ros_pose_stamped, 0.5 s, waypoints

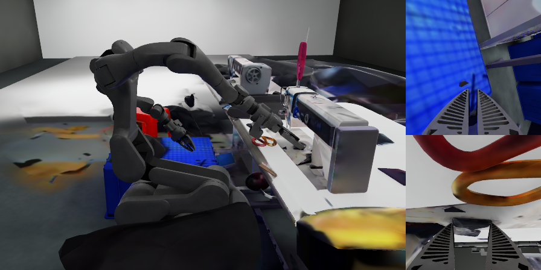R 778 -71 16, 81 3 -58, -4 100 0, 77. L 235 491 -271, 64 10 -76, 77 -15 62, 15. Camera 518 -1419 529, -11 93 -34, 99 11 0
right_pose: {position: {x: 0.7782, y: -0.0715, z: 0.0163}, orientation: {x: -0.016, y: 0.890, z: 0.008, w: 0.456}}
right_gripper: {position: 0.0772}
left_pose: {position: {x: 0.2349, y: 0.4907, z: -0.2713}, orientation: {x: 0.701, y: 0.624, z: 0.288, w: 0.188}}
left_gripper: {position: 0.0151}

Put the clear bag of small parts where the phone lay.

right_pose: {position: {x: 0.7784, y: -0.0714, z: 0.0165}, orientation: {x: -0.015, y: 0.890, z: 0.009, w: 0.456}}
right_gripper: {position: 0.0643}
left_pose: {position: {x: 0.2319, y: 0.4875, z: -0.2589}, orientation: {x: 0.702, y: 0.625, z: 0.283, w: 0.189}}
left_gripper: {position: 0.0160}
